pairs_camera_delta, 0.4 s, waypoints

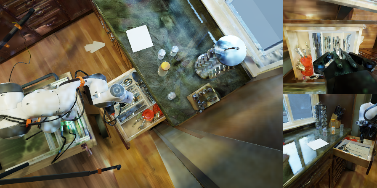R -155 36 1253, -11 16 98, -53 -85 8, 20. Camera 1247, 0 -10 -99

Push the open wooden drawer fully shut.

position x=-65 y=+164 z=-14 rotation rx=+3.0 ry=+5.2 rz=-1.2 grip=-1
